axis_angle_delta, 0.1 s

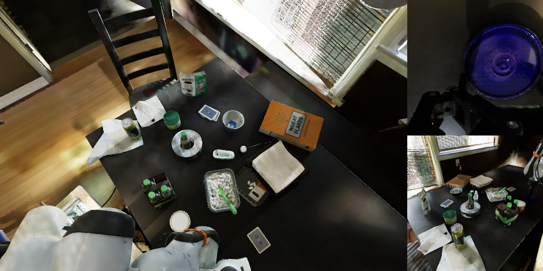R 287 -422 6, 0 0 -100, -17 99 0, 85. Camera 311 -319 1065, 33 30 -89, 65 -76 -1

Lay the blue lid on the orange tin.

position: 0.4 -0.2 5.0; gripper: 7.5
